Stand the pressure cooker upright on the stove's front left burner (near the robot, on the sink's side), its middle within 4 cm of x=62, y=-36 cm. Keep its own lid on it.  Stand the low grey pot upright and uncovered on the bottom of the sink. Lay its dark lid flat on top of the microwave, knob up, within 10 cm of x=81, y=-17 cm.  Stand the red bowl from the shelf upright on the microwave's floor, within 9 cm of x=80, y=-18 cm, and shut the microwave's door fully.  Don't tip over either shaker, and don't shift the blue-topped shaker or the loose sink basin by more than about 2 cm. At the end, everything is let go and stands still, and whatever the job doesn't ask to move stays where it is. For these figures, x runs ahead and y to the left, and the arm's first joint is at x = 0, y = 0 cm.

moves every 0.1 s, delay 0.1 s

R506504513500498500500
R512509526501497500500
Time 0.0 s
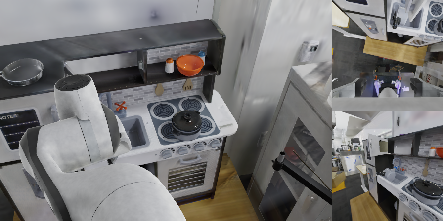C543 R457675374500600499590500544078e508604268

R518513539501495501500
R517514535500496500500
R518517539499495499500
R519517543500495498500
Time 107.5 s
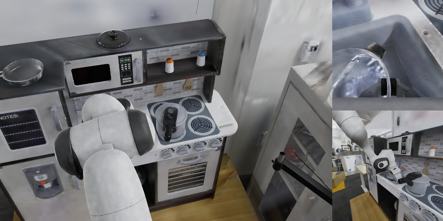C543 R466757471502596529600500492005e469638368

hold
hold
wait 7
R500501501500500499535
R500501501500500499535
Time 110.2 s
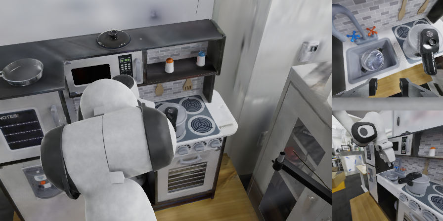C543 R472714450501595530600501494039e479606337

R501502495
hold
R501498501
R501497502
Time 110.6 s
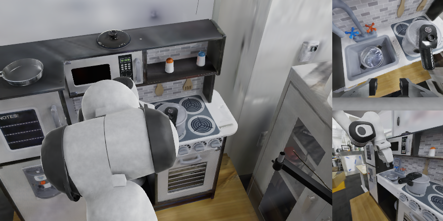C543 R472715447502596529600500493039e480605336

R501497502
R500497502
R499498502
R499498502
R499499502
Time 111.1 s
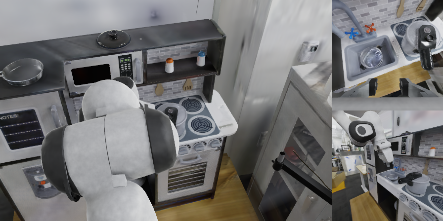C543 R472715447502596529600500493039e480605336

R499499502
hold
hold
hold
hold
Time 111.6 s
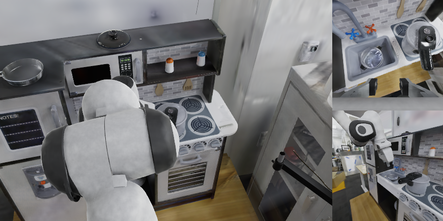C543 R472714447502596529600500493039e480605336

hold
hold
hold
hold
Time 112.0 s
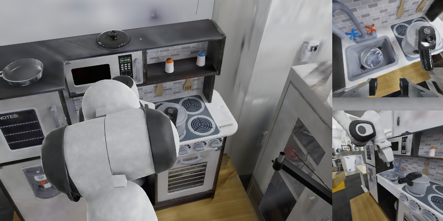C543 R472714448502596529600500493039e480605336

hold
hold
hold
hold
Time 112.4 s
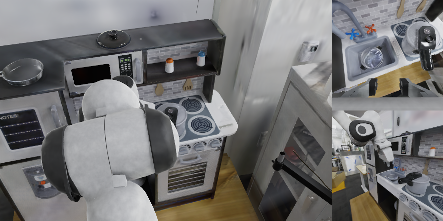C543 R472714448502596529600500493039e480605336

hold
hold
hold
hold
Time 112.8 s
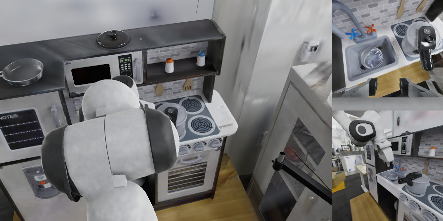C543 R472714448502596529600500493039e480605336

done
